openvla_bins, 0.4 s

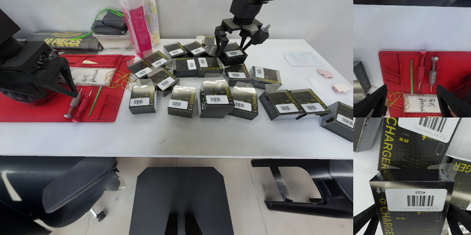R 198 -244 414, 1 50 87, -97 21 -11, 86. L -268 -56 249, 0 48 88, -100 0 -1, 69. Base. Camera 299, 0 -49 -87

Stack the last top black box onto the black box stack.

129 129 127 129 128 128 175 128 128 128 128 128 128 179 128 128 128
